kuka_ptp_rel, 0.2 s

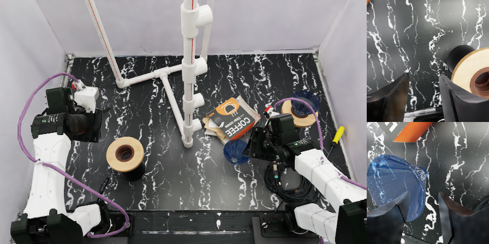R joints 15 64 32 -24 -13 25, 231 -188 79, 48 36 -80, 1 -92 -40, 38. L joints 9 64 62 -56 11 17, 248 327 191, 54 -10 -83, -17 -99 0, 40. Camera -171 20 976, 50 2 -86, 1 -100 -2

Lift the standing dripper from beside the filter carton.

R: PTP_REL {A1 -0.12, A2 -0.05, A3 -0.03, A4 -0.03, A5 -0.07, A6 -0.06}
R: GRIP(39.0)
L: GRIP(40.4)
